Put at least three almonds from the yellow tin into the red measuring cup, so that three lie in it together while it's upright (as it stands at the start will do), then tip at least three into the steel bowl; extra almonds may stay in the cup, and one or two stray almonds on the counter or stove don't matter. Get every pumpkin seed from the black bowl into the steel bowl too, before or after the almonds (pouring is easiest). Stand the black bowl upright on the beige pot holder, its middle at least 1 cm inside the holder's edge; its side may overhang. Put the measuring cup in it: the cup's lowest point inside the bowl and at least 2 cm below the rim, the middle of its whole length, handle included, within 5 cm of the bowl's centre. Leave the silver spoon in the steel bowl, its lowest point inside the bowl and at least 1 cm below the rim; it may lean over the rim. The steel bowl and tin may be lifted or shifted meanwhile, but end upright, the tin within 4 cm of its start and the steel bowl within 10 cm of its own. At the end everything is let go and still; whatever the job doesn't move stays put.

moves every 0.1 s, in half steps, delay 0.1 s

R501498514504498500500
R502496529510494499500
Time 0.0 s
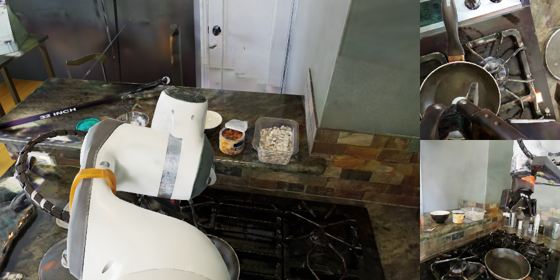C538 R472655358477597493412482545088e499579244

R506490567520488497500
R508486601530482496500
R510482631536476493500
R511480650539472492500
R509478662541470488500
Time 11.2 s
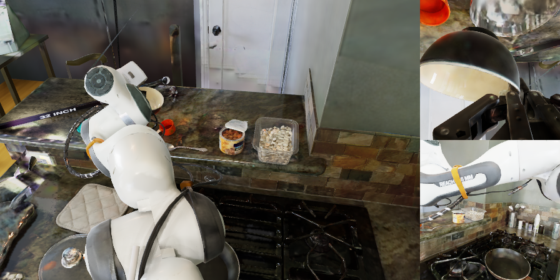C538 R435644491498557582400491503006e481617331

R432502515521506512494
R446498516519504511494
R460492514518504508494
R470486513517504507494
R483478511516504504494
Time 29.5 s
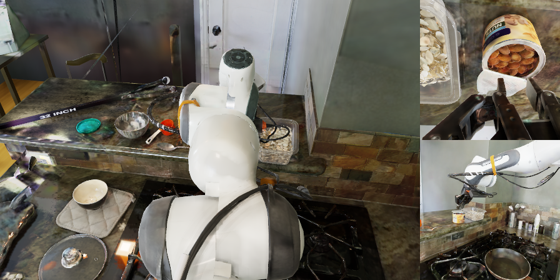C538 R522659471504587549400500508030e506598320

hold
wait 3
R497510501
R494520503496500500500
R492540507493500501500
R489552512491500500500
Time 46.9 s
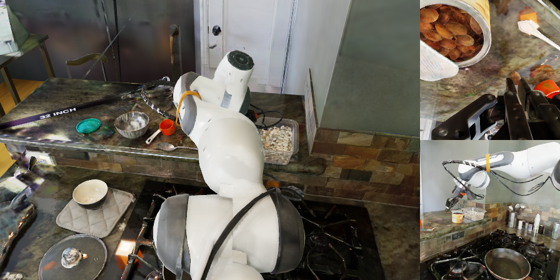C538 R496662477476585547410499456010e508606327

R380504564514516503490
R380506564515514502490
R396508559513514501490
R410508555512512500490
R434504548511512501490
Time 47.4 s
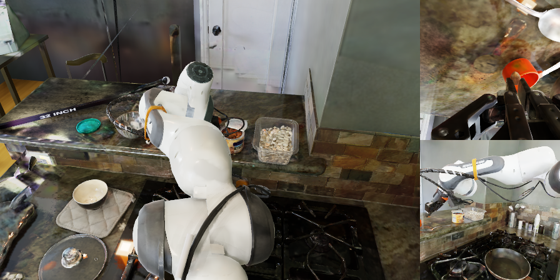C538 R472667486475580554408498460010e500613332

R450498545509512500490
R465492538510510499490
R474488534508510498490
R486484526506508497490
R493480521506508497491
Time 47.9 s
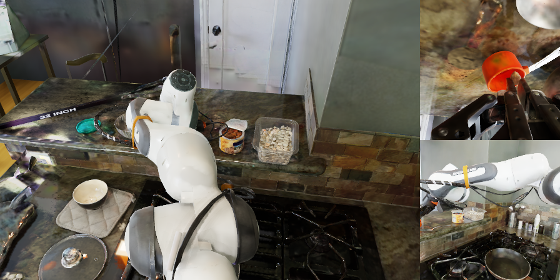C538 R463671490475578557407498462010e496619335

R499478518505508496490
R501478514504508497490
R499478513504506497490
R498480512504506497490
R497484510502504496490
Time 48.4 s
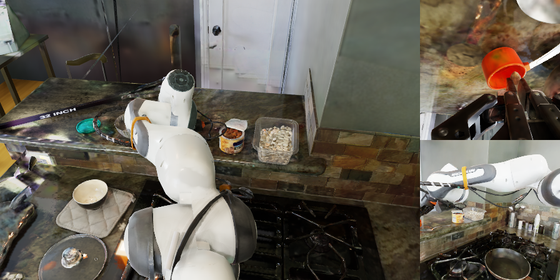C538 R462670491476577559407499464010e495620336

R499490506
R501496503
hold
R504502497
R502502496
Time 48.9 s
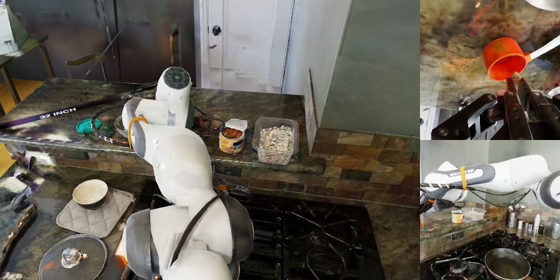C538 R461668493478576561406500465010e494622337

hold
hold
R501504498
R500508500
R501516503
R501522507
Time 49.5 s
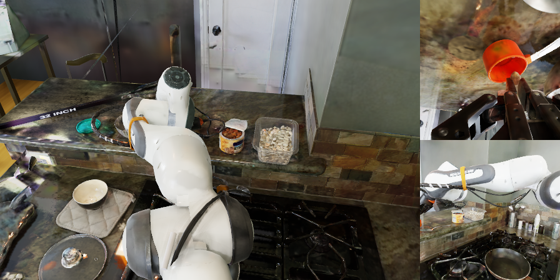C538 R462669493478577560406500465010e494622337

R501522507
R501518510
R501510507
R501502507
R502498505504500502516
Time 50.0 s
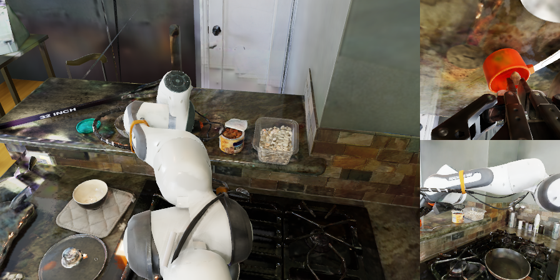C538 R462673493478578559406500465010e494624338

R501496503504500502516
R501496503504500502516
R501496503504500502508
R501490498
R501486494
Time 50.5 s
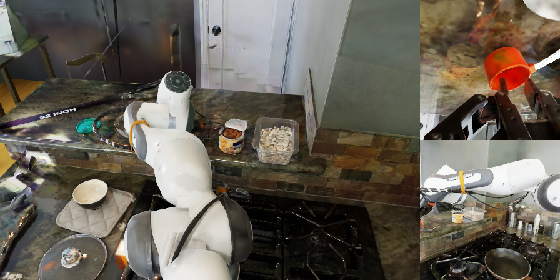C538 R462672494478577560406500466026e494624338

R503476486
R505468478
R522464469496504500500
R538466459493506501500
R574472449488514500500
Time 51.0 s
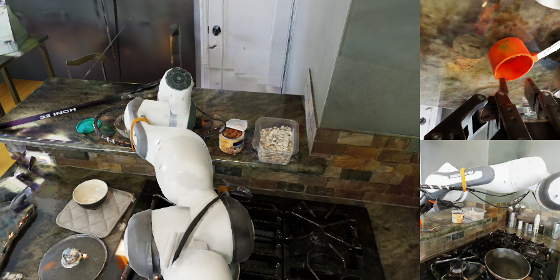C538 R463669494478576561406501466026e494623337

R605478439485520498500
R629482427482526499500
R640482420480528498500
R644482413478530499500
R645484411478532499500
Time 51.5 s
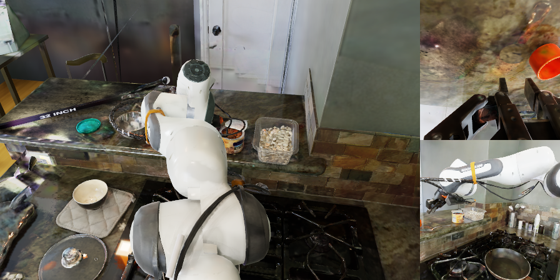C538 R484663489487579560402499480026e499612332

R643484410480532498500
R640486413480532498500
R626488417482530499500
R614488421484526500500
R584494435487520499500
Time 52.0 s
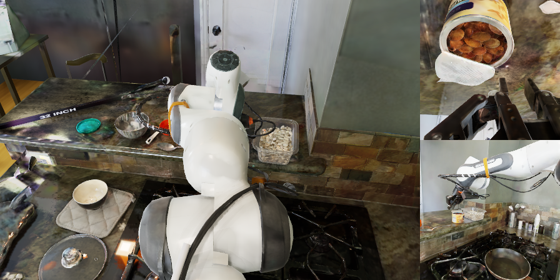C538 R510659480499584555400500499026e504604325

R558498445488514500500
R526502457493508501500
R508504465493506501500
R501504469495504502500
R499504472
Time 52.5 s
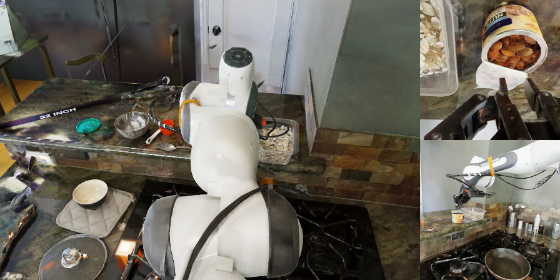C538 R522658475504586552400501508026e506601322

R499502472
R498502474
R499500477
R499500481
R498500487
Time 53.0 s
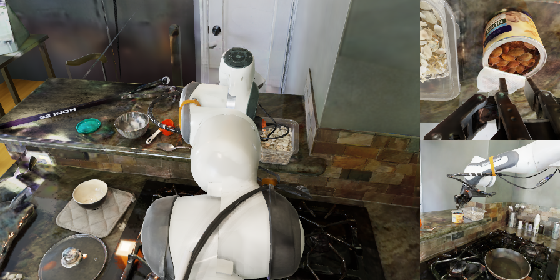C538 R522658473504586550400500508026e506600321

R498502495
hold
R501502503
R502502505
R502500505
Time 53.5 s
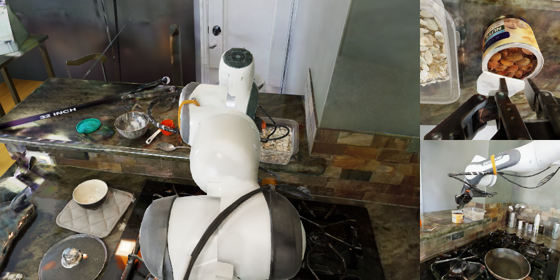C538 R521658470504587549400500509026e506598320

R502500505
R502500505
R502500505
R502500505
R502500505
R499506506498508499500
R498512508497516501500
R494524511495532502500
R492534514492544502500
R493536517493540501500
R494534519496532500500
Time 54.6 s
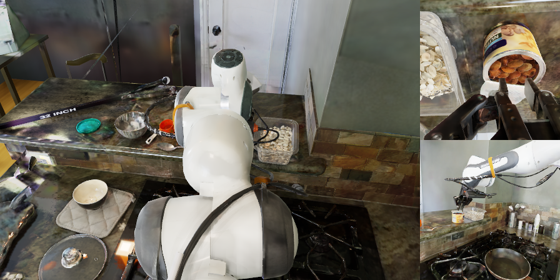C538 R521661470511589545403500525026e504600321

R499536518498520499500
R506538515500510500500
R508538511
R508536511
R505528512
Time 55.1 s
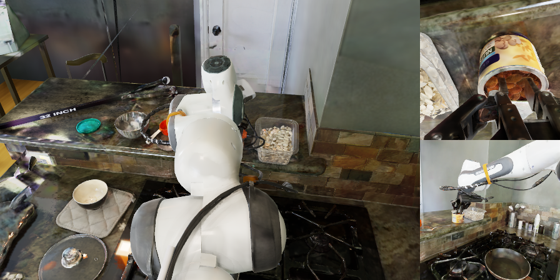C538 R520668471516590541406501535026e501603325

R504524509
R502518508
R503514506
R503514504
R503514504
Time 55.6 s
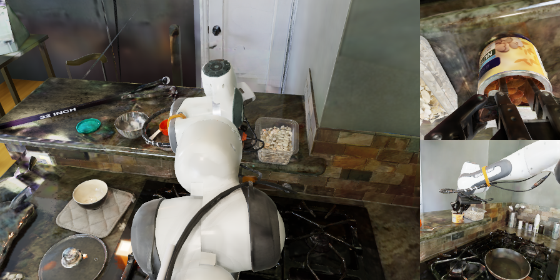C538 R520670472516589542406501535026e501604325

R503514504502500501474
R503514504502500501474
R503514504500500500476
R502514501499500502481
R502514501499500502481
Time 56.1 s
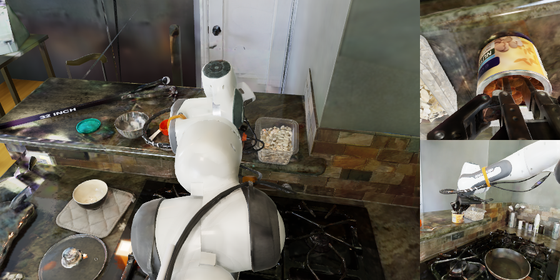C538 R520670472516589543406500535019e501604325

R503514499499500502481
R503514499
R501514498
R499512497
R499512497
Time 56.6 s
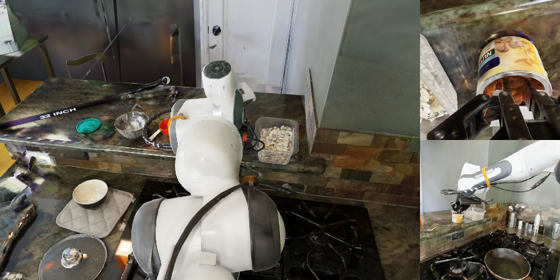C538 R521670473516589543406500535019e501604326

R499512497
R499512497
R499512497
R499512497
R499512497
R499512497
R499512497
R499504497
R499498497
R499480497
R500460496
R495444497
R488428500
R467412509503496499490
R448404515507494499490
R418404524510492499490
